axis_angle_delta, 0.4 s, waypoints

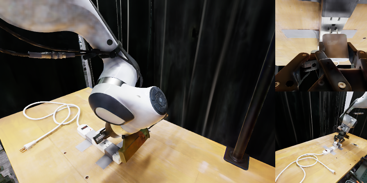R 514 -50 70, -1 70 -71, -100 -2 0, 42. Camera 276 -422 463, 71 56 -43, 62 -78 0

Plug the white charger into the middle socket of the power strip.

position: 0.1 0.0 -0.4; rotation: 0.74 0.00 -0.67 0.3; gripper: 0.2
